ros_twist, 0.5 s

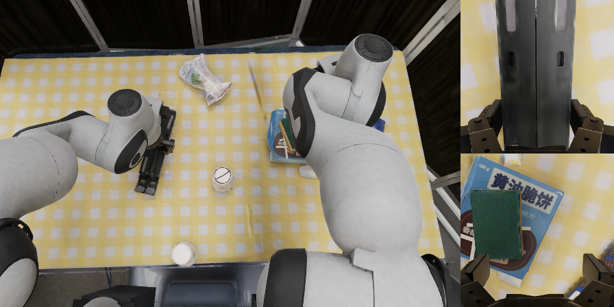R 578 -326 170, 0 0 -100, 39 -92 0, 85. L 498 151 55, 1 2 -100, -14 -99 -2, 58. Camera 209 -91 1012, 29 2 -96, 6 -100 0

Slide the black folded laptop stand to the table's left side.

right_twist: {linear: {x: 0.001, y: -0.001, z: 0.000}, angular: {x: -0.01, y: 0.00, z: 0.00}}
right_gripper: {position: 0.085}
left_twist: {linear: {x: 0.000, y: -0.001, z: -0.003}, angular: {x: -0.01, y: -0.01, z: 0.00}}
left_gripper: {position: 0.018}
